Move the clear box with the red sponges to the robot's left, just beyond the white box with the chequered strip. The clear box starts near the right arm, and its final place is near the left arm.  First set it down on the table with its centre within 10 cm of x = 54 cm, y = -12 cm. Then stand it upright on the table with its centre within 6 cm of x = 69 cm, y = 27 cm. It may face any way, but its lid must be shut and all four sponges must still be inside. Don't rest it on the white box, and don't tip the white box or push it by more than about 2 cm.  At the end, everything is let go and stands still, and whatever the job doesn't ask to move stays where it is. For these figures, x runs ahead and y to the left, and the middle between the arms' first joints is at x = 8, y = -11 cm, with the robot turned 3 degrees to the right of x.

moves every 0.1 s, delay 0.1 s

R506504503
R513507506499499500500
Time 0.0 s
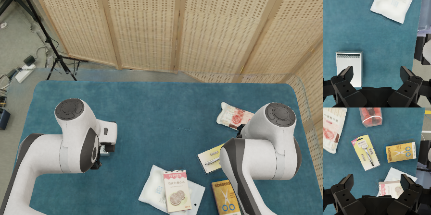C563 R571719319500600503500503400085e570637198 L449724320502600498501498400085e446636204

R523513511499498499500
R533519515498496499500
R540525519497496498500
R544530521496496498500
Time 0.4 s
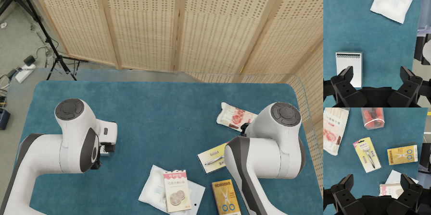C563 R578721321500600504502504400085e571635201 L449724320502600498501498400085e446636204

R541529521496496498500
R540529521495495498500
R541529522496495498500
R538526521496495497500
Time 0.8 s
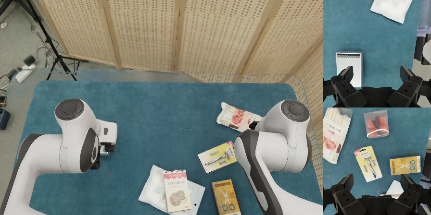C563 R587728325501600502505502400085e572632209 L449724320502600498501498400085e446636204

R539529521496496497500
R539531520496495497500
R536530519496496498500
R536534518496495498500
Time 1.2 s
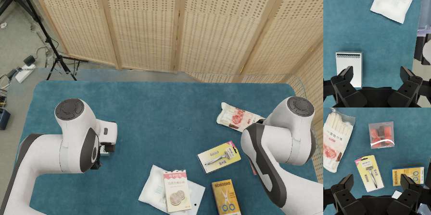C563 R597735330502600500508499400085e573630220 L449724320502600498501498400085e446636204

R537537518496495498500
R534536517496495497500
R533540516496495497500
R531541515496495497500
